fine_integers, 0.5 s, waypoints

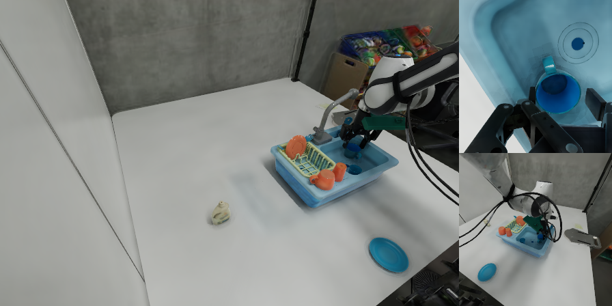R 652 -220 88, 0 -1 -100, 47 88 -1, 66. Camera 285 537 640, 66 -36 -66, -47 -88 2
65207,-22000,8775,-7647,-30466,110,6605

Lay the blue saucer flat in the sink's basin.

52401,-15587,14353,-2127,-30794,-3084,1769
